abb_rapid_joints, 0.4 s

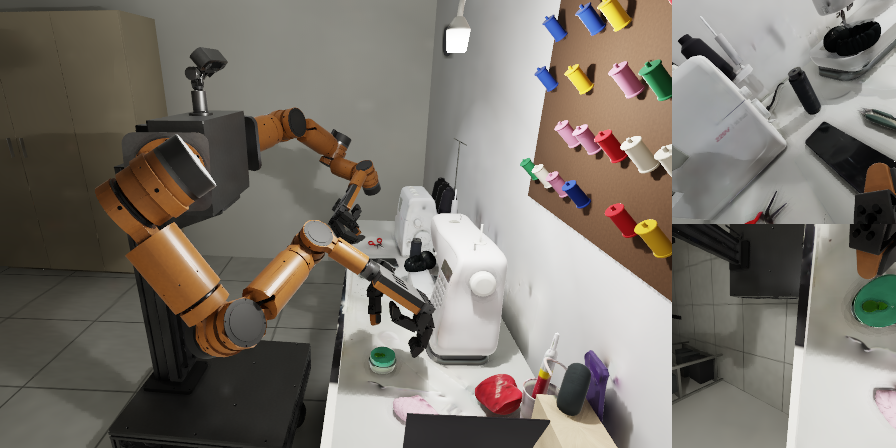R joints 124 -80 48 91 -21 -83 -126, 497 -344 114, -42 0 -91, -72 61 33, 89, tips -95 -65 156, -131 -157 152, -107 -178 150, -38 -90 41, -19 -109 34. L joints -106 -37 -66 97 -120 -67 -45, 392 262 125, 67 3 -74, 5 -100 0, 44, tips -97 76 147, -100 121 152, -75 138 149, -37 91 42, -19 109 34. Camera 456 -1215 715, -10 93 -34, 99 10 0
T_ROB_R: MoveAbsJ [124.2,-80.1,48.0,91.4,-20.8,-83.1,-126.3], vmax, fine, tool0;
T_ROB_R: g_MoveTo 89.0;
T_ROB_R: Set_thumb [-94.6,-65.5,155.9];
T_ROB_R: Set_index [-130.9,-157.2,151.6];
T_ROB_R: Set_middle [-107.3,-178.2,149.7];
T_ROB_R: Set_ring [-37.7,-90.4,41.4];
T_ROB_R: Set_little [-19.1,-109.0,34.0];
T_ROB_L: MoveAbsJ [-105.6,-37.3,-66.3,96.6,-120.3,-66.6,-45.1], vmax, fine, tool0;
T_ROB_L: g_MoveTo 43.8;
T_ROB_L: Set_thumb [-97.0,76.1,147.1];
T_ROB_L: Set_index [-100.0,121.1,151.7];
T_ROB_L: Set_middle [-75.4,137.7,148.8];
T_ROB_L: Set_ring [-37.1,90.7,42.0];
T_ROB_L: Set_little [-18.9,109.3,33.8];

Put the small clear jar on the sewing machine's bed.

T_ROB_R: MoveAbsJ [125.2,-80.7,44.2,89.4,-21.2,-83.3,-127.9], vmax, fine, tool0;
T_ROB_R: g_MoveTo 88.8;
T_ROB_R: Set_thumb [-94.6,-65.7,155.8];
T_ROB_R: Set_index [-130.5,-156.7,151.7];
T_ROB_R: Set_middle [-106.8,-177.7,149.9];
T_ROB_R: Set_ring [-37.8,-90.7,41.6];
T_ROB_R: Set_little [-18.9,-109.1,34.8];
T_ROB_L: g_MoveTo 43.4;
T_ROB_L: Set_thumb [-97.4,76.7,146.6];
T_ROB_L: Set_index [-100.4,121.7,151.9];
T_ROB_L: Set_middle [-75.8,138.3,148.9];
T_ROB_L: Set_ring [-36.9,90.7,42.7];
T_ROB_L: Set_little [-19.0,109.4,33.7];
